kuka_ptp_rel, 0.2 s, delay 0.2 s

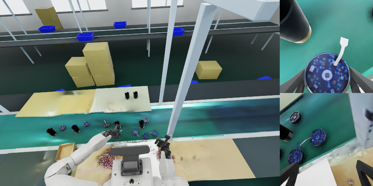R joints 25 2 -6 130 -43 -47 -29, 443 -244 103, 78 1 -62, -32 -86 -41, 89. L joints 35 58 -62 -105 71 45 -15, 565 209 54, 45 -27 -85, -53 -85 -1, 65. Camera -47 -53 1291, 70 -1 -71, -4 -100 -4

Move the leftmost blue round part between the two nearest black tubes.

L: PTP_REL {A1 0.91, A2 -2.44, A3 -0.19, A4 1.51, A5 0.10, A6 0.55, A7 -0.76}
L: GRIP(58.1)
